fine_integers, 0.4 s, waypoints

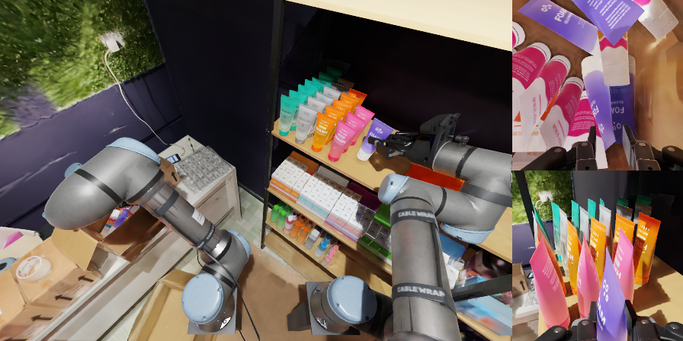R 385 -303 650, 78 49 -39, 53 -85 -1, 30. L 454 661 157, 13 -32 -94, 96 27 4, 31. Camera -92 57 1097, 62 0 -78, 0 -100 0
38519,-30266,64995,-22964,-6483,-15178,3034,45369,66105,15677,17177,22479,-2601,3068

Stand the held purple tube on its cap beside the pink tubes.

36771,-31312,65440,-23049,-6510,-15191,4439,45473,65418,13896,17161,22552,-2610,0
